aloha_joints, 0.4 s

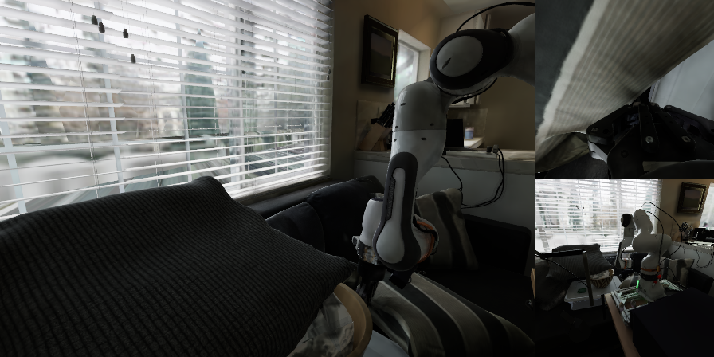R joints -3 51 5 -132 8 189 -9, 470 10 -164, 9 5 -99, -1 100 5, 0. Camera 217 695 376, 66 -72 -20, -74 -67 -2
[-0.060, 0.889, 0.080, -2.304, 0.136, 3.300, -0.159, 0.00]

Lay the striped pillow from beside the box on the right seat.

[-0.125, 0.939, 0.112, -2.415, 0.117, 3.459, -0.181, 0.00]
